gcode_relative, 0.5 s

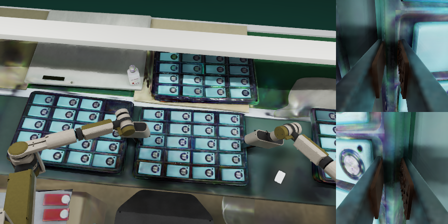R 504 -370 31, 3 39 -92, 2 -92 -39, 15. L 491 160 32, 1 -12 -99, 2 -99 12, 13. Camera 70 -13 1261, 43 3 -90, 9 -100 1

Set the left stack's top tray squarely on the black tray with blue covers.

T1 G91 G1 X0.0 Y-0.3 Z-1.5 A0.0 B0.1 C-0.4 S13.0
T2 G91 G1 X0.0 Y0.0 Z-1.4 A0.0 B0.0 C0.0 S9.7
